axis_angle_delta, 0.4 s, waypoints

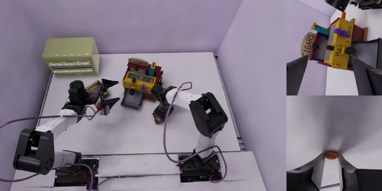R 235 -119 14, 0 0 -100, -66 -75 0, 25. L 313 97 213, 19 -98 -10, -51 -1 -86, 86. Camera -156 -6 958, 51 -3 -86, -4 -100 1

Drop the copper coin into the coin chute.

right position: -0.3 -0.3 2.0; rotation: -0.34 0.31 0.89 0.7; gripper: 0.0
left position: 0.0 0.0 0.0; rotation: -0.02 1.00 0.03 0.1; gripper: 8.7
